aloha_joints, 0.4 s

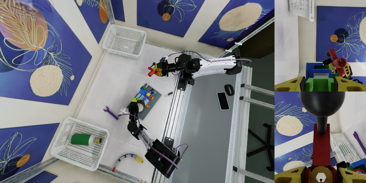R joints 16 34 20 4 -8 110, 276 -204 211, 90 39 -20, -31 25 -92, 28. L joints -20 111 40 72 55 -92, 345 24 153, 24 -97 0, 3 1 100, 28. Camera 293 115 847, 8 -22 -97, -95 -31 -1
[-0.358, 1.930, 0.703, 1.258, 0.965, -1.614, 0.30, 0.283, 0.596, 0.347, 0.064, -0.134, 1.916, 0.30]

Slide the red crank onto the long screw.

[-0.358, 1.930, 0.703, 1.257, 0.965, -1.614, 0.00, 0.327, 0.627, 0.328, -0.009, -0.154, 1.906, 0.00]
